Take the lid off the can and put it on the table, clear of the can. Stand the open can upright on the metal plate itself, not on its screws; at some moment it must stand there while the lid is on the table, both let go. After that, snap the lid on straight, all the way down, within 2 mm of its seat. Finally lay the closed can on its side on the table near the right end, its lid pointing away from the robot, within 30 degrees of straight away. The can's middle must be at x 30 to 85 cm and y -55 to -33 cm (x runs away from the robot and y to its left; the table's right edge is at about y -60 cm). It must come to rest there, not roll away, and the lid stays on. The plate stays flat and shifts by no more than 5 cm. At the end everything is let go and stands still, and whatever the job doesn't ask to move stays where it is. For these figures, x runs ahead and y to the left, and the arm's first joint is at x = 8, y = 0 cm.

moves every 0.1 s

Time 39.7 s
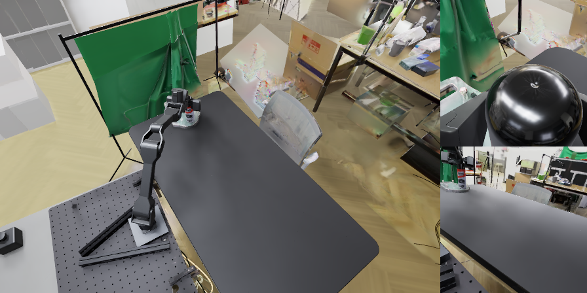C552 R457734521519541589598500480047

R499516498496500501490
R499516498496500501490
R499516498497500500490
R499517498497500501490
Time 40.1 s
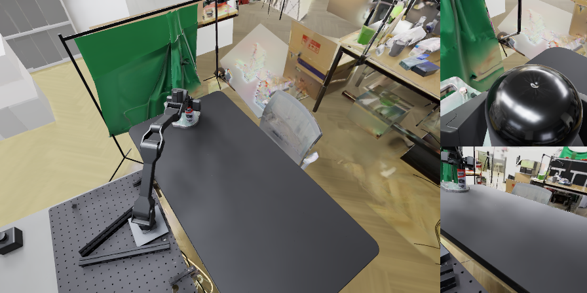C552 R457734521519540590598500479047

R500516497496500501490
R500517497496500501490
R499517498496500501490
R499516498496500500490
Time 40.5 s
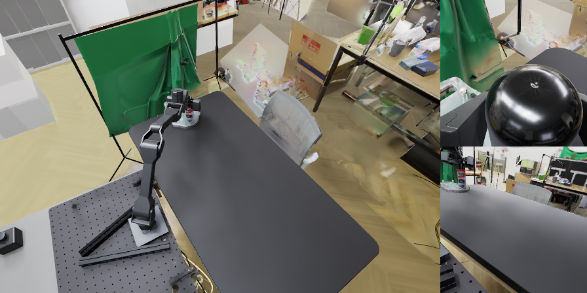C552 R457734521519540590598500479047

R499516498496500500490
R500517498496500501528
R499517498496500501528
R500516497496500501527
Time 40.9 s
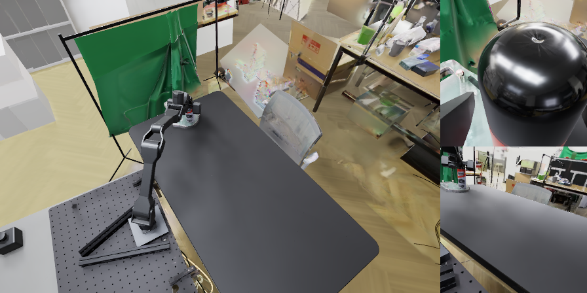C552 R457742520518547586598500479073

R500508499498500500506
R500494501
R500496500
hold
